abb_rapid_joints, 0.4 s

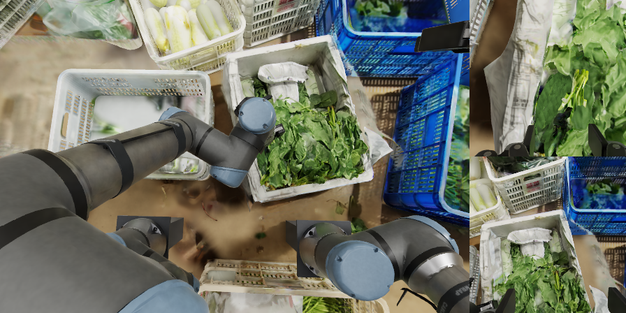R joints -72 -54 -112 -77 83 15, 382 -324 792, 47 2 -88, 2 -100 -1, 87. L joints -119 -108 -131 -25 84 -53, 323 -91 350, 4 -13 -99, 39 -91 14, 55. Camera 150 -14 1129, 16 2 -99, 2 -100 -1
T_ROB_R: MoveAbsJ [-71.7,-54.5,-111.6,-76.6,82.5,15.3], vmax, fine, tool0;
T_ROB_R: g_MoveTo 87.3;
T_ROB_L: MoveAbsJ [-118.9,-108.5,-131.0,-25.1,84.1,-52.7], vmax, fine, tool0;
T_ROB_L: g_MoveTo 55.3;

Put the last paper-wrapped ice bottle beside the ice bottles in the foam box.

T_ROB_R: g_MoveTo 87.5;
T_ROB_L: MoveAbsJ [-102.2,-101.6,-130.6,-45.1,87.8,-61.4], vmax, fine, tool0;
T_ROB_L: g_MoveTo 55.4;
